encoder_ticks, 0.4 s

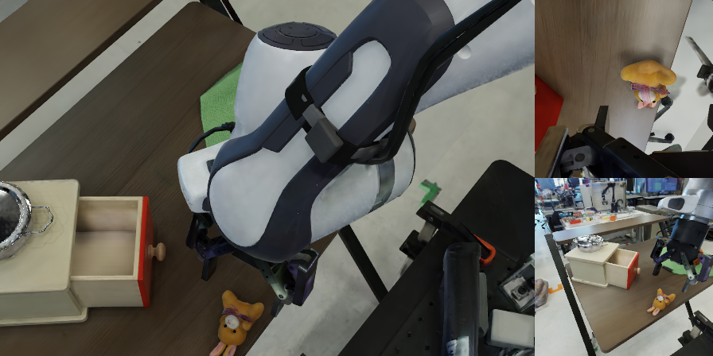R joints -23 26 30 -139 16 159 -113, 459 130 78, -8 33 -94, -98 -22 0, 88. Camera 236 332 816, 35 -39 -85, -74 -67 0
1790,2349,2395,469,2234,3851,764,88

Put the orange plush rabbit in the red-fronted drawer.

1779,2347,2407,458,2251,3857,754,88
